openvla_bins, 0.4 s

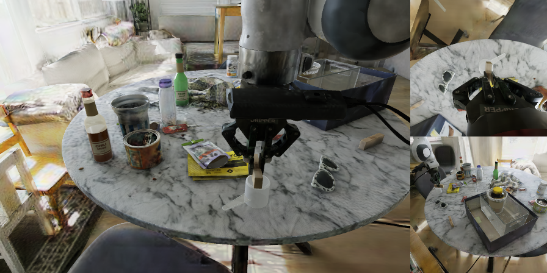R 95 57 474, 2 87 50, -100 -1 5, 15. Camera 355, -2 -87 -50

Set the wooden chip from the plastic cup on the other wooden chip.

134 111 122 128 128 128 0
